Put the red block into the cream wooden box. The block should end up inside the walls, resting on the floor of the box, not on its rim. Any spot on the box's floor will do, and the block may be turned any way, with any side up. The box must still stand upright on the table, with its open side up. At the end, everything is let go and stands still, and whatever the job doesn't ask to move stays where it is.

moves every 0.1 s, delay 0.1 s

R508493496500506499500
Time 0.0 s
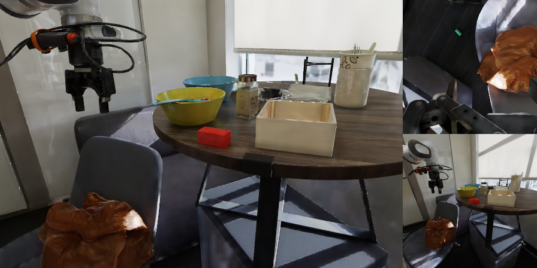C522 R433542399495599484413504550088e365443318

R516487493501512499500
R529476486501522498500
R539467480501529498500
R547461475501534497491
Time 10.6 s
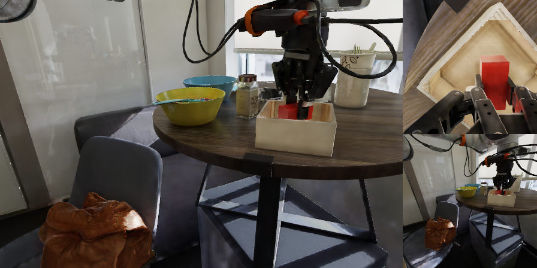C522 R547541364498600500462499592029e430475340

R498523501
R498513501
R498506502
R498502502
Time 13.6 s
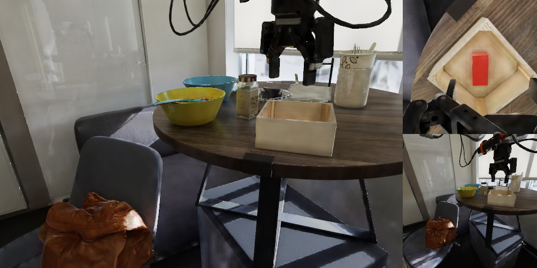C522 R542523364501600502461499592088e424467339

R496500497
R497500497
R499499498
hold
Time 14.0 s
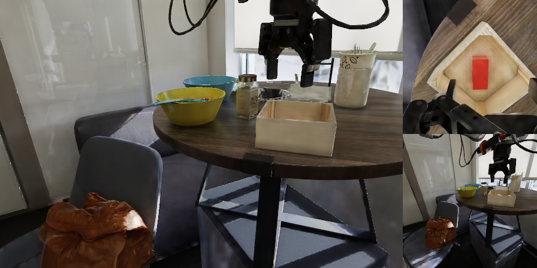C522 R541524363500600501461499592088e424467339

hold
hold
hold
hold
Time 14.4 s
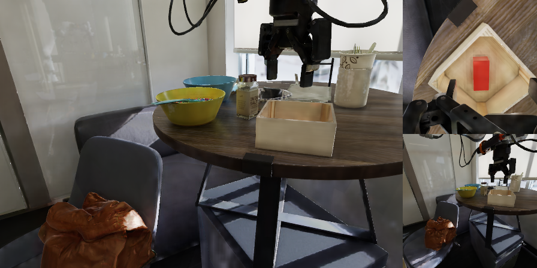C522 R541524363500600500462500592088e424467339

hold
hold
hold
hold
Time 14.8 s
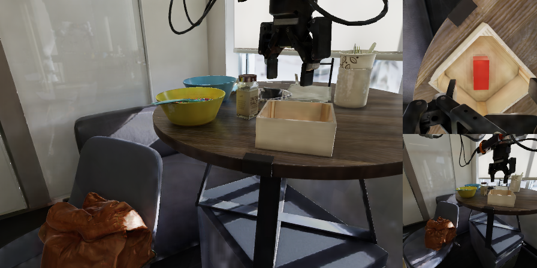C522 R541523363500600500462500592088e424467339

hold
hold
hold
hold
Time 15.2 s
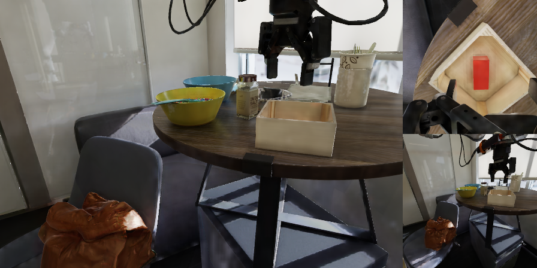C522 R541523363500600500462500592088e424467339

hold
hold
hold
hold
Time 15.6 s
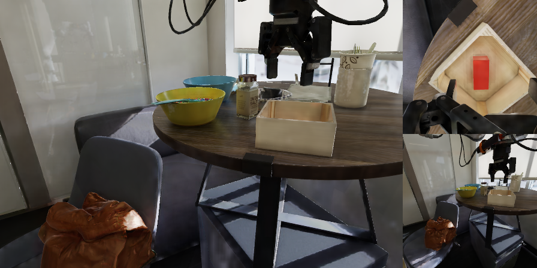C522 R541523363500600500462500592088e424467339

hold
hold
hold
hold
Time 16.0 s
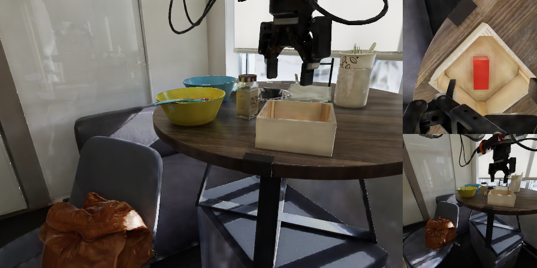C522 R541523363500600500462500592088e424467339

done
